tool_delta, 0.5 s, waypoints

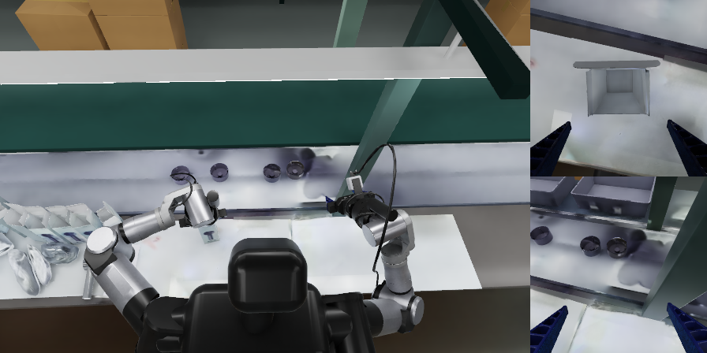R 286 976 550, -26 59 77, 95 2 30, 103. L -212 1097 495, -9 95 29, 96 0 28, 103. Camera 1321, 1 84 54, 100 -2 0

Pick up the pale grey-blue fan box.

L500500546500503499500
